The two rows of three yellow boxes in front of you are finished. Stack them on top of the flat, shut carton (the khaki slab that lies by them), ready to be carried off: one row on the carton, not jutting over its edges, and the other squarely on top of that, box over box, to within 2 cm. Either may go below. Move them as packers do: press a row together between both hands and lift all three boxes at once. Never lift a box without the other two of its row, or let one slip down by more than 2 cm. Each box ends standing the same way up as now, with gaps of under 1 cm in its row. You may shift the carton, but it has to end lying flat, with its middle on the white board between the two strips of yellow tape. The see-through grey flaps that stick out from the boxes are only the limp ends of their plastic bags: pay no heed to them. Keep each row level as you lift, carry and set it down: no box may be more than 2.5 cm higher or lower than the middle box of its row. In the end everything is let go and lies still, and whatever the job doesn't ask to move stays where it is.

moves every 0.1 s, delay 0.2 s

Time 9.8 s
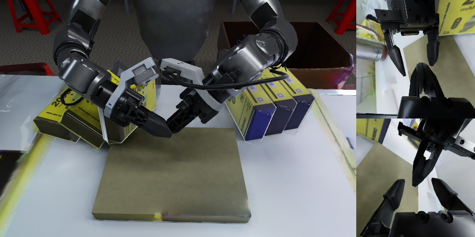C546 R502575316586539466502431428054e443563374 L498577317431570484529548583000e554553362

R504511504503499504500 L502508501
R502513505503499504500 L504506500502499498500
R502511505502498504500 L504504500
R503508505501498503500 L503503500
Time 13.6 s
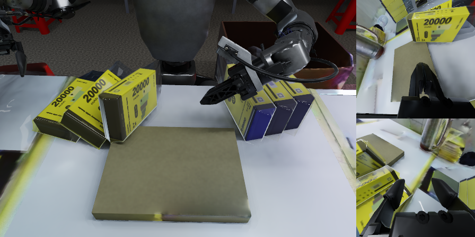C546 R420566341536553423414485451054e425554414 L515575336416554491517541589000e572556381

R479511508
R485509506
R492504503
R496502501
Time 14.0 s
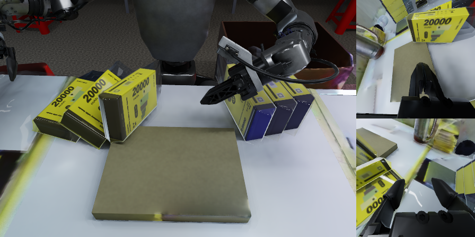C546 R411572345532553421411487456054e426555416 L515575336416553491517541590000e572556381

R498501500
hold
hold
hold
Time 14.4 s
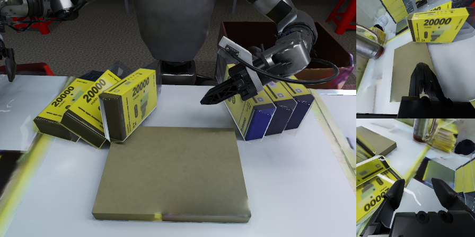C546 R409572346531553421411486456054e426555416 L515575336416553491517541590000e572557381

hold
hold
R503506505502498499460 L493506505501501498500
R507512511504496498460 L486511509503502495500
